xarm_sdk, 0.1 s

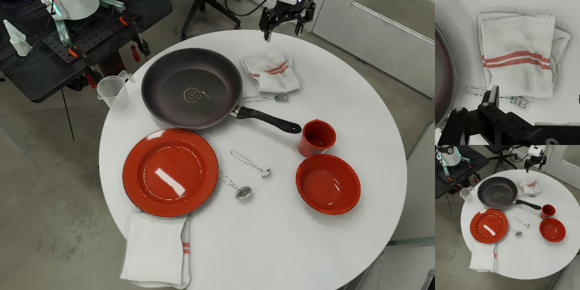R 635 287 164, 1 2 -100, 54 84 2, 89. Camera 922 -329 741, -30 35 -89, 75 67 1
arm.set_servo_cartesian([634.7, 287.0, 163.8, 178.7, -0.4, 147.2])
arm.set_gripper_position(850)

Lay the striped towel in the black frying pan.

arm.set_servo_cartesian([660.9, 311.3, 149.3, 180.2, 0.1, 143.7])
